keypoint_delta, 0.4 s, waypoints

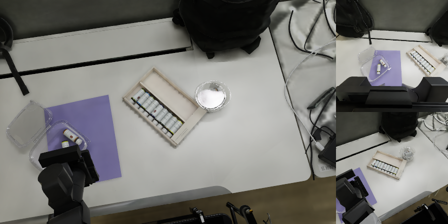R -250 848 80, -16 68 72, 97 -2 24, 51. Camera 1089, 0 96 28, 100 0 0

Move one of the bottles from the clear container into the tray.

R442568520508514488499513488
